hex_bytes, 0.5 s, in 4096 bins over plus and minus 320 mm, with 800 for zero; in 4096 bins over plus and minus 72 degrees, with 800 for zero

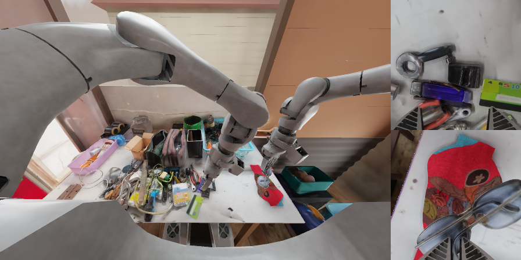R 368 483 371, 1 100 2, -93 1 -36, 8. L 48 490 309, -24 96 12, -27 5 -96, 71. Base. Camera 579, 0 55 84, 100 -1 0

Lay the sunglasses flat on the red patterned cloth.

87177797D7ED8236A5FFF88084386D7B77EA815655800800800
